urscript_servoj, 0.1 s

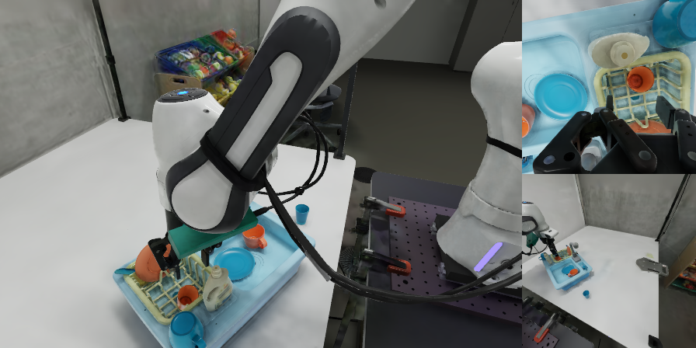R joints 50 34 -25 -122 34 154 36, 538 230 159, 7 6 -100, 59 80 9, 56. Camera 289 549 640, 26 -78 -57, -95 -32 0
servoj([0.8665, 0.5946, -0.4296, -2.1292, 0.5920, 2.6812, 0.6364])
rq_move(93)

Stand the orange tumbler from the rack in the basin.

servoj([0.8896, 0.6659, -0.4417, -2.0312, 0.5303, 2.5897, 0.6604])
rq_move(94)
